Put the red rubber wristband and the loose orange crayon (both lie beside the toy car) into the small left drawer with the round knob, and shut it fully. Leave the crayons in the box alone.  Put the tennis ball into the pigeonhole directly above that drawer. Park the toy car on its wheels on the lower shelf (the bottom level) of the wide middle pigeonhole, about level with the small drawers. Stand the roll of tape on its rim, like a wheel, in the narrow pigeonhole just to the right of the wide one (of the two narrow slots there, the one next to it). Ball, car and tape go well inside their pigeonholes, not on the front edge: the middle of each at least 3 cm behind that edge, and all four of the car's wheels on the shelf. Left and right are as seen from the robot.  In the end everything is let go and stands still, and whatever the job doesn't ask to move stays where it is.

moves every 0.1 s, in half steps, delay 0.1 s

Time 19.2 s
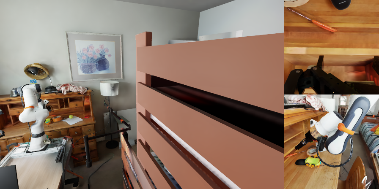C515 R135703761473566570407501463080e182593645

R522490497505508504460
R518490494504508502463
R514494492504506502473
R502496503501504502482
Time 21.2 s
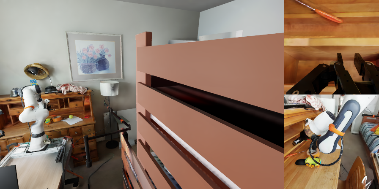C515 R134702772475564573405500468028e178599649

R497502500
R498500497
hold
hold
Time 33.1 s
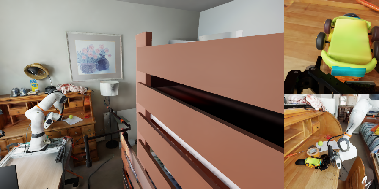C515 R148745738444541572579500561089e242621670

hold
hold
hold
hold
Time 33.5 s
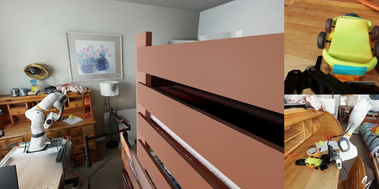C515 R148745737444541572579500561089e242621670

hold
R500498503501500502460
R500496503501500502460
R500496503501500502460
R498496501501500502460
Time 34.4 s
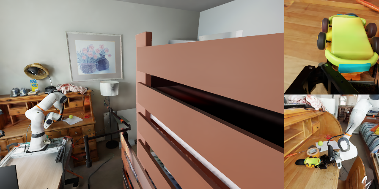C515 R149745737444541572579500561060e242621670

R497482500500500500460
R498466501
R501454502
R503450500
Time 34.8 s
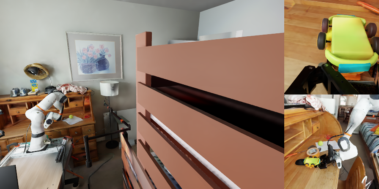C515 R148743737444540572579500561059e242619669

R506464498
R505480497
R505492497
R503498498
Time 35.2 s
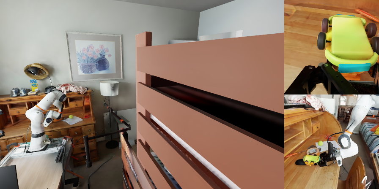C515 R148738738444540573579500561059e242615667

hold
hold
hold
hold
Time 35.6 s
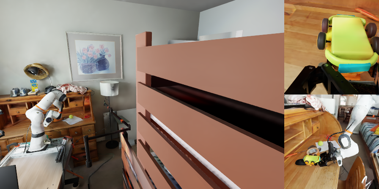C515 R148738737444541572579500561059e242614667

hold
hold
hold
hold
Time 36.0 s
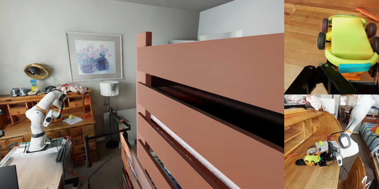C515 R148737737444541572579500561059e242614666

hold
R498486501
R498472501502498499490
R498450497507488495490
R496434491513478491490
R493434480524462485490
R490440473532448480490e485442464
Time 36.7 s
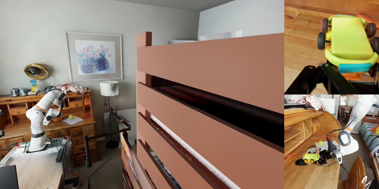C515 R147731738441541570576496565059e242610664

R488450466538440478490e482450468
R485456464541438478490
R480460465544438479490
R480464465545440480490
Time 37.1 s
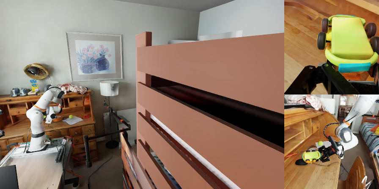C515 R145723734425535557549471582059e241603660

R478468466548442481490
R477470467551442481490
R474472470556444485490
R472474471558444488490
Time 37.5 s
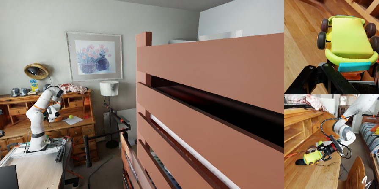C515 R143720731416534543523451584059e240601658

R471478474563444492490e483498504
R473482475564446494490e483504510
R471488479565448495490
R468490479567448497490
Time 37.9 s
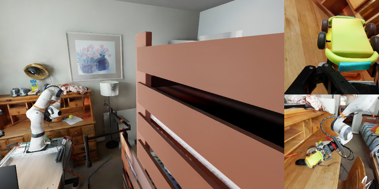C515 R140716727409529529499427569059e239600657

R466492480568448499490
R466496480567448501490
R464502481568450506490
R464506481569450507490
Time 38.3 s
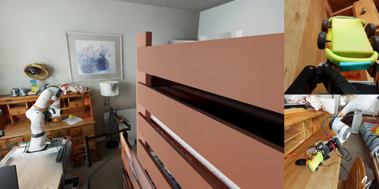C515 R137714724405526515482410539059e237601659

R463512479569452510490
R463514479569452510490
R462514481570454512490
R462512481571456511490
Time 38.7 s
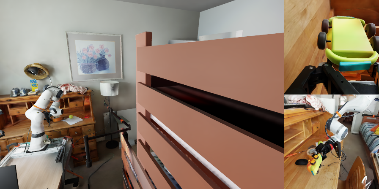C515 R133714722403524502476403502059e236604661

R461512479573456512490
R462512478573458512490
R461512476573458512490
R459510477574460514490
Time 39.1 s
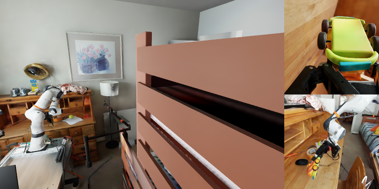C515 R128714720403524492480409463059e235606664

R455508475574460514490
R455508475575462516490e482528523
R454510476575464516490
R454512476575466516490
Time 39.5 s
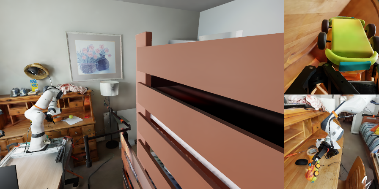C515 R123714718404525485492429430059e233608665

R453512475575466516490
R452514478578468516490
R452514478575470516490
R453514479573472517490
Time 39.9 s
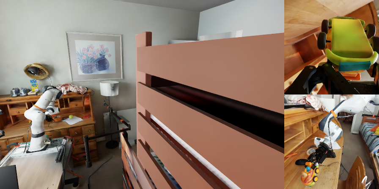C515 R117714715405527482506459409059e231608666

R457516481563476516490
R460518482558478516490
R470540485542482514490
R478560486530486511490
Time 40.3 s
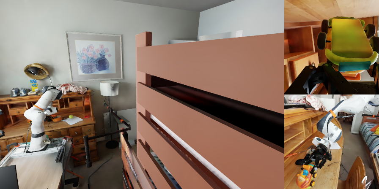C515 R111714713406528481516489402058e230610668

R483566490519488509490
R488564494510490507490
R490550497507492507490
R490538497506492505490e505548524
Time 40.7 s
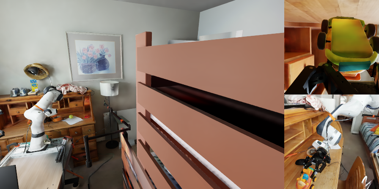C515 R110720712406528481519497402058e230614670

R490528497506492505490e503538518
R491522494505492504490
R491516494503494505490
R490516493503492505490
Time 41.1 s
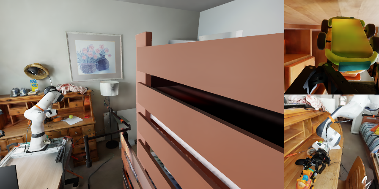C515 R110722713406527481519498402058e231617671

R490514493503494505490
R492510496502496503490
R496506498
hold
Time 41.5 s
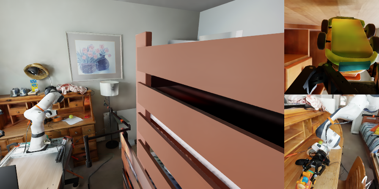C515 R109724712406526479521500402058e231619673

hold
R504498499
R503496498
R502496496
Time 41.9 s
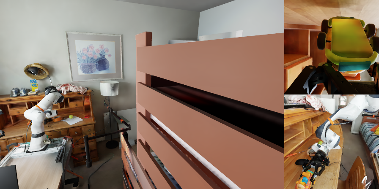C515 R109724712406526479521500402058e231620673

R502496496
R502496496
R503498498
R503498498
R503498498
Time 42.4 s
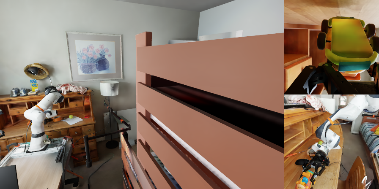C515 R109724712406526479522500402058e231620673

R502498499
hold
hold
hold
hold
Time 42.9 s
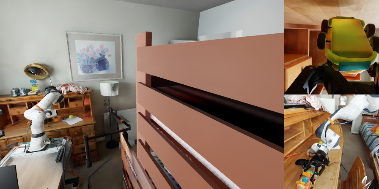C515 R109724712406526479522501402058e230620673

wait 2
R500510497
R500520497499500498490
R503530498501500494490
R503538500501500492490
R508538504503500490490e505518507
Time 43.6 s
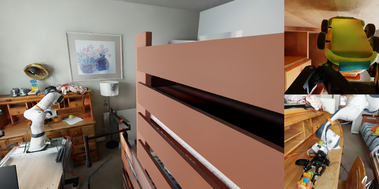C515 R110726711406528478522500403058e230620673

R514536510504500488490e508514504
R519536513504502485490
R526542516504504482490
R530548515505504479490
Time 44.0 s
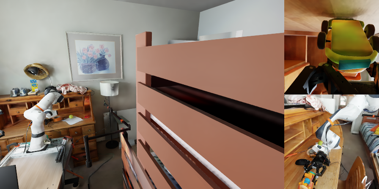C515 R111728711408531478524500403058e229620673

R533550511504504478490
R530550508504502478490
R526546506504502478490
R518538502502502482490e498502501
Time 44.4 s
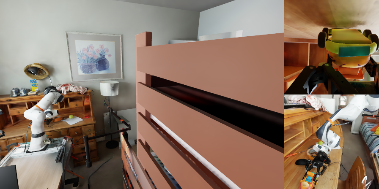C515 R115732713409537479523501403058e230619673

R512530499501502484490e501504502
R507524500502502489490
R503520498501502492490
R503518498501502492526
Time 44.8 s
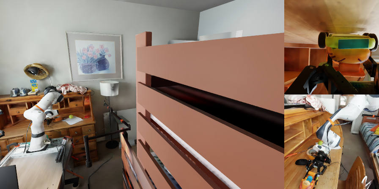C515 R116734714411541479523500403058e229619673

R502518496501502492526
R500514497501500494526
R496504498500500497519
R495502503501500494510
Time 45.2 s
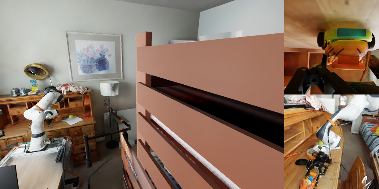C515 R117737713413544480523500403078e229619673

R496502505501500492500
R500504503504496485500
R502506503507494478500
R504502502507494478500
